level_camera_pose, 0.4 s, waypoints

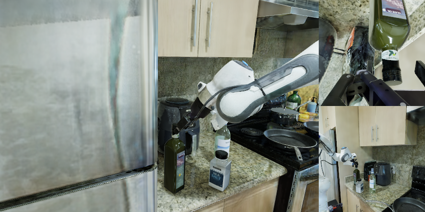R 90 284 734, -49 79 38, -61 0 -79, 67. Camera 575, 0 24 97, 100 0 0
R523571433451579538439500421067

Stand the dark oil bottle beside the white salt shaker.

R517577437451579537439499421067
